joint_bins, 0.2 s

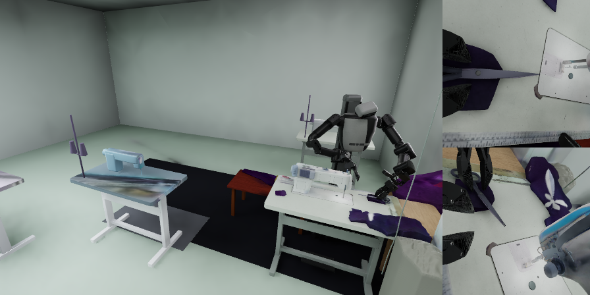R joints -38 -49 103 -128 -80 -53 -67, 366 -105 106, 75 11 -65, -38 -74 -56, 28. L joints -47 22 -56 -64 -3 15 -67, 494 22 32, -8 -58 -81, -99 13 0, 33. Camera 2268 -1111 1077, -94 -7 -34, -8 100 0

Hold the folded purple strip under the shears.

128 128 128 128 128 128 128 78 128 128 128 128 128 128 128 92
